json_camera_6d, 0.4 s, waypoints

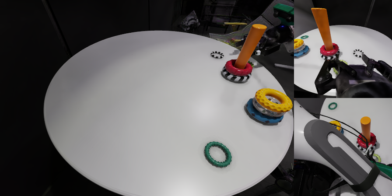R 411 -210 615, -91 35 22, -9 -70 71, 88. Camera 359, -1 -69 -72
{"arm": {"position": [0.411, -0.210, 0.615], "rotation": [-0.400, -0.623, -0.672, -0.093, -0.702, 0.706], "gripper": 0.088}}

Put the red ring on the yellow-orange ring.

{"arm": {"position": [0.424, -0.122, 0.557], "rotation": [-0.251, -0.657, -0.711, -0.081, -0.718, 0.692], "gripper": 0.088}}
